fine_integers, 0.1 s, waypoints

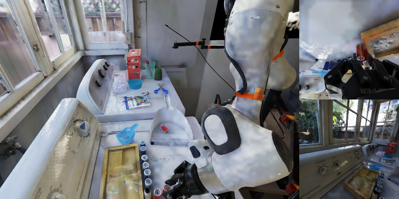R 362 427 54, 56 -11 -82, 17 99 -2, 36. Camera 385 679 558, 12 -83 -54, -99 -15 0
36218,42733,5397,2063,25226,-880,3636

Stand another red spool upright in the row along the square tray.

36145,42929,5244,2296,25323,-709,2586
